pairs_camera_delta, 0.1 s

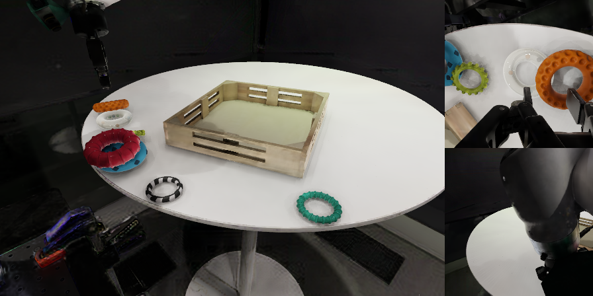R -287 -158 655, 16 96 21, -34 -14 93, 42. Camera 288, -2 -85 -52

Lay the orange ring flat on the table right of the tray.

position x=+4 y=+28 z=+7 rotation rx=+0.3 ry=-1.2 rz=+2.0 grip=-1
